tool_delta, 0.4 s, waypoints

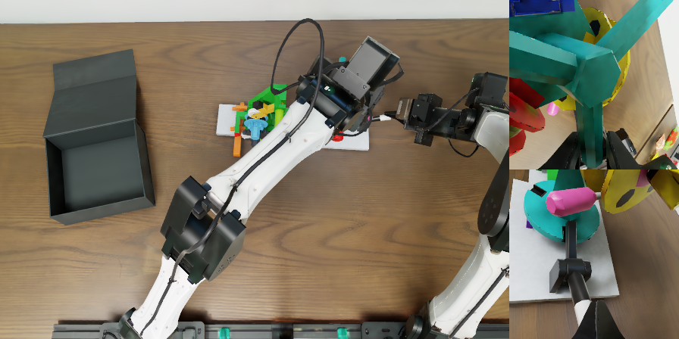R 278 835 415, -76 50 42, 20 -42 88, 0. L 195 718 398, 41 77 50, 46 -64 62, 16. Camera 915, -2 94 33, 100 2 0

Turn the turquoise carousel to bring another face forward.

R500499500499501500500 L500489495502500507499
